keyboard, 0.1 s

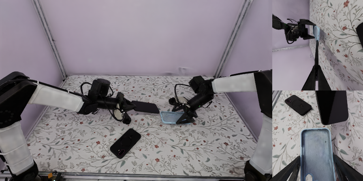R 200 579 483, -65 76 -4, -4 2 100, 75. L -18 513 490, 88 41 23, -39 91 -13, 8. Camera 643, -1 64 77, 100 1 0

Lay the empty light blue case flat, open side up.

R> f3 w3 x40 L> a8 f2 w6 q1 x8
